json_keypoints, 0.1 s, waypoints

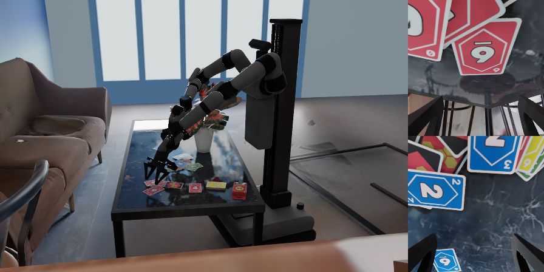R 434 -118 86, 8 -11 -99, 89 46 2, 70. L 615 187 56, 48 24 -85, -43 90 1, 68. Camera 924 1693 820, -33 -88 -34, -94 35 0
{"right": {"points": [424.7, -105.2, 205.2, 393.8, -139.1, 85.5, 473.9, -97.5, 87.1]}, "left": {"points": [557.4, 158.1, 157.6, 595.7, 226.3, 56.4, 633.4, 146.8, 55.5]}}

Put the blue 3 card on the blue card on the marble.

{"right": {"points": [411.3, -50.8, 207.0, 381.9, -87.2, 87.3, 463.1, -43.8, 89.6]}, "left": {"points": [558.1, 158.1, 157.6, 596.2, 226.1, 56.3, 633.8, 146.1, 55.3]}}
